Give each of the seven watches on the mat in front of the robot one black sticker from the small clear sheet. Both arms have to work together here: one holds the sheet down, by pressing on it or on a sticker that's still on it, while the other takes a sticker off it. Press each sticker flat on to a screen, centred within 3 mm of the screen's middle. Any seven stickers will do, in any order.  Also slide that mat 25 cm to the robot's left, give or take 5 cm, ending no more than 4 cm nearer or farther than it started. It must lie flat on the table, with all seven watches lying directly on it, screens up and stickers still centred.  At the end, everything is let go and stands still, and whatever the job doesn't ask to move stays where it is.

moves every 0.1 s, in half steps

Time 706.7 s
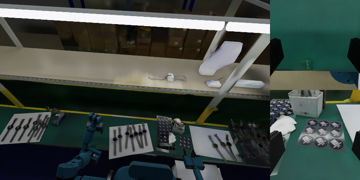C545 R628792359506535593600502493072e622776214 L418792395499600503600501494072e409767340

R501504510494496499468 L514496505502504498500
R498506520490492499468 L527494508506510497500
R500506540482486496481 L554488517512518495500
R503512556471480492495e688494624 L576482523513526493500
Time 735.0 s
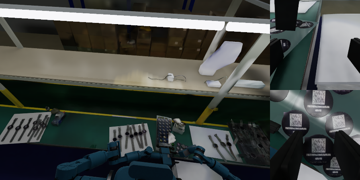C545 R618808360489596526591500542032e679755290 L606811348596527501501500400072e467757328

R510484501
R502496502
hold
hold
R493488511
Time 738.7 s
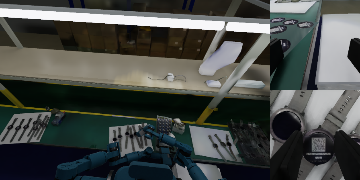C545 R521806406475592531578500563032e602744340 L606811348596527501501501400072e467758326

R500512500e508492505
R500514498e511492507
R502512502
R500510502
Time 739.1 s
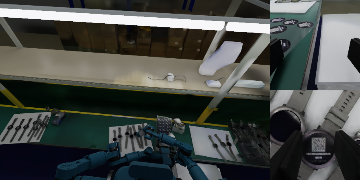C545 R521809406475592531577499563032e602743341 L606811348596527501501501400072e467758326

R502510500
R500506500500500500514
R500502500500500500508
hold
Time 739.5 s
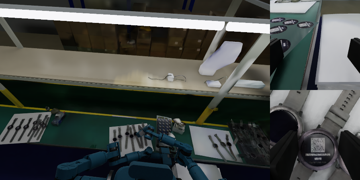C545 R521810406475592532577499563042e602743340 L606811348596527501501501400072e467758326

hold
hold
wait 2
R500486500
R500474500
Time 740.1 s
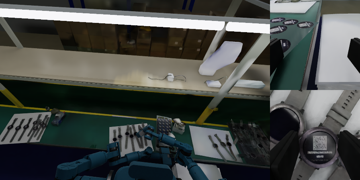C545 R521809406475592531577499564041e603742341 L606811348596527501501501400072e467758326

R500470500
R500470502
R500482502
R500496500
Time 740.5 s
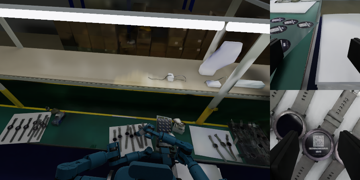C545 R521804406475592531577499564041e603740342 L606811348596527501501501400072e467758326

hold
hold
R512488503
R524478504
R560480499
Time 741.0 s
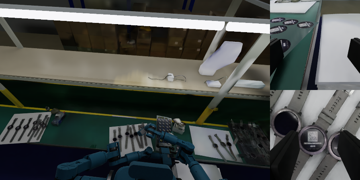C545 R525801406475592531577499564041e608740342 L606811348596527501501501400072e467758326

R590484494500504500500
R618494490498506498500
R633500482496504496500
R636502474496504496500e603530463
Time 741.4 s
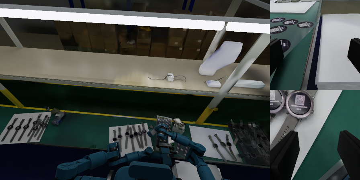C545 R551799403478593530579499561041e629743339 L606811348596527501501501400072e467758326

R631502464496506498500e602532453
R626506453496506498500
R628508449
R626510445498504498500
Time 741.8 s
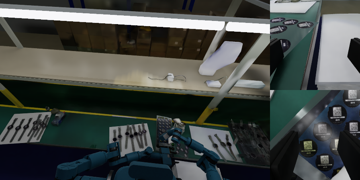C545 R578800392480594529581499559041e652748327 L606811348596527501501501400072e467758326

R628510445496506496500
R628512449496504496500
R630512450498504498500
R635512456496506498500e601468421
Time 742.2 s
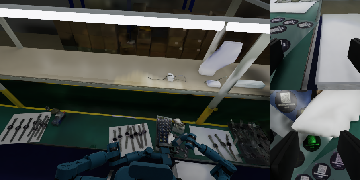C545 R606802381482595527582500557041e672747311 L606811348596527501501501400072e467758326

R633514460496506496500e594454426
R622510469498506496500
R602508475498504496500
R571516482
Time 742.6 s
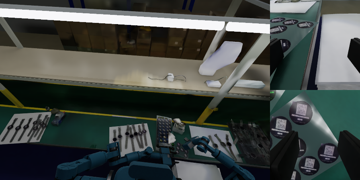C545 R628805374485596525584499555041e687739298 L606811348596527501501501400072e467758326

R545520488e530472475
R523526492e519474490
R512530497
R504522500
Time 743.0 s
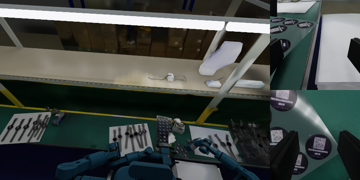C545 R633809373485595526584499554041e690736294 L606811348596527501501501400072e467758326

R502514498
R500506500e507482507
Re507480509
R504498502
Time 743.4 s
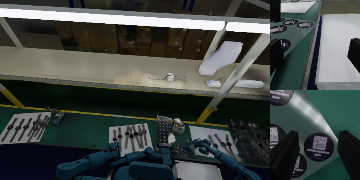C545 R633812373485596525584499554041e691735295 L606811348596527501501501400072e467758326

hold
hold
hold
hold
R500508498
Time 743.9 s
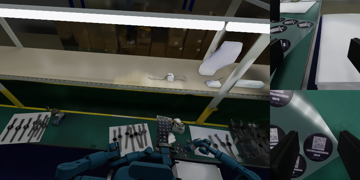C545 R633811373485596525584499554041e691735295 L606811348596527501501501400072e467758326

R500518498
R500516498
R500512498e507480509
R500506500498502500483e507478511
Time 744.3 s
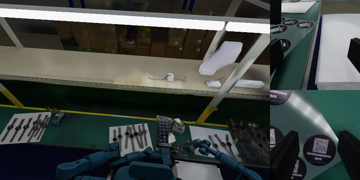C545 R633813373485595526584499554036e692733295 L606811348596527501501501400072e467758326

R504502502498502500483
R499510494496502500493
R500500498500500500493
R500502500500500500493
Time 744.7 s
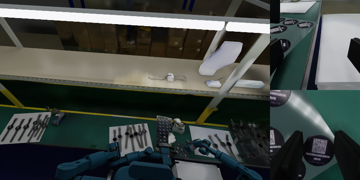C545 R633813373485595526584499554031e692733296 L606811348596527501501501400072e467758326

R500496504
R501490508
R499482506
R498476504e507476511
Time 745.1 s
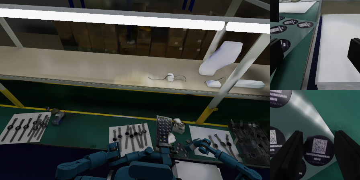C545 R633812374485596524584500554031e692732297 L606811348596527501501501400072e467758326

R507474505e509472507
R515470509
R508482505
R502496502
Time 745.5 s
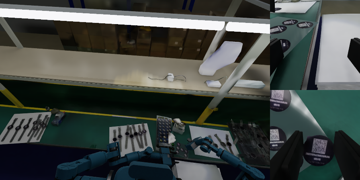C545 R635807375485596524584500554031e693728298 L606811348596527501501500400072e467758326

hold
hold
R493490509
R485480517
R450482524502498500490
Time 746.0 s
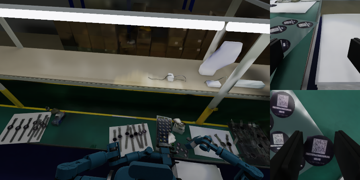C545 R632805377485596525584500554031e691728301 L606811348596527501501500400072e467758326

R418486527502496502490
R388488528502494504490
R376490529504494502490e428540571
R368490530504492502490e416546572
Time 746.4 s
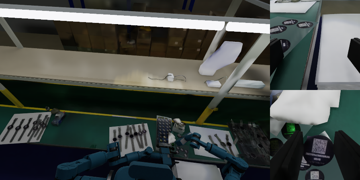C545 R608802384483595526582499557031e679733315 L606811348596527501501500400072e467758326

R364492532502492504490
R367492536502492504490
R373490537502492504490
R371490537502492504490e392526556
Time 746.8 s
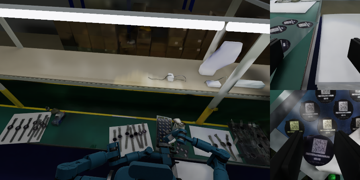C545 R581800392479594527579500561031e659737330 L606811348596527501501500400072e467758326

R369490538504494502490e384528548
R364492530502494504490
R366492526502492504490
R367492520504494502490
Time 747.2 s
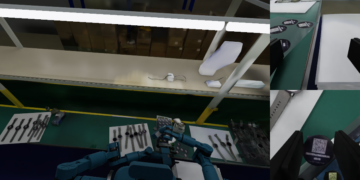C545 R553799398476593528577500564031e635740340 L606811348596527501501500400072e467758326

R367492512504494502490e379512519
R366494506502492504490e378514507
R361496498502492504490
R385496498502494502490
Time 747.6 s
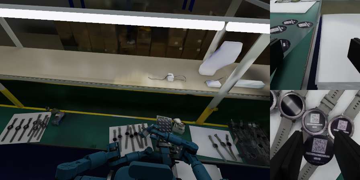C545 R525798400473592529573500568031e611740343 L606811348596527501501500400072e467758326

R407496498502496502490
R434506504
R455516508
R473522510
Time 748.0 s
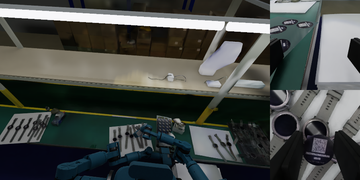C545 R512800402473591530573499569031e599738343 L606811348596527501501500400072e467758326

R481524510
R491518509
R494512505
R496508502
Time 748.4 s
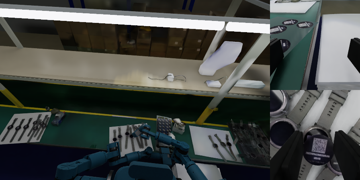C545 R510803404473591530573499569031e595738342 L606811348596527501501500400072e467758326

R496508502
R496504502e501490506
Re505490508
hold
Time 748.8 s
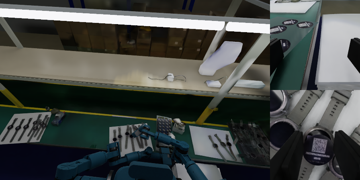C545 R510804404473592530573499569031e595737342 L606811348596527501501500400072e467758326

hold
hold
R498504502500498500509
R496508504
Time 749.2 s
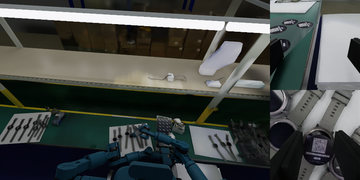C545 R509805404472591530572499569032e595737342 L606811348596527501501500400072e467758326

R499510506
R496508504
R498510502
R500512500
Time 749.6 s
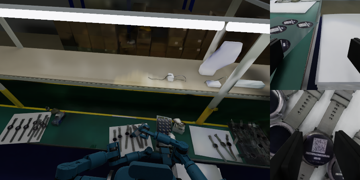C545 R509807405472591530572499569032e593737342 L606811348596527501501500400072e467758326

R500512500e502494504
R500514500e503492506
R502512502
R502510500
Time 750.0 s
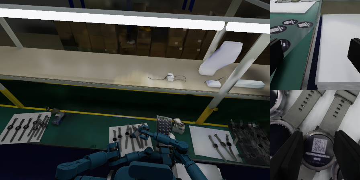C545 R508809405472591529572500570032e593737342 L606811348596527501501500400072e467758326

R500506500500500500514
R500500500500500500509
hold
hold
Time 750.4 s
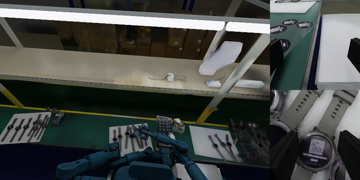C545 R509809405472591530572499569041e593737342 L606811348596527501501500400072e467758326

hold
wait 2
R500488500
R500474500
R500470502
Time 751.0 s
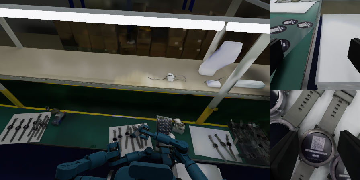C545 R509807405473592529572499570041e594736343 L606811348596527501501500400072e467758326

R500470502
R500482500
R498494502
R500500502
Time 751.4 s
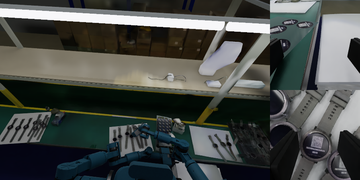C545 R509804405473592529572499570041e595734344 L606811348596527501501500400072e467758326

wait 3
R510490501
R522478502
R558480501500502500500
R588486496498504498500
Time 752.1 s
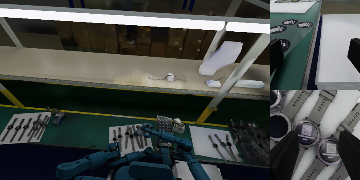C545 R518800404473592529572499569041e604735345 L606811348596527501501500400072e467758326

R612492492498506498500
R628496489498506498500e607538481
R635502484496506496500e606544469
R631504478496508498500
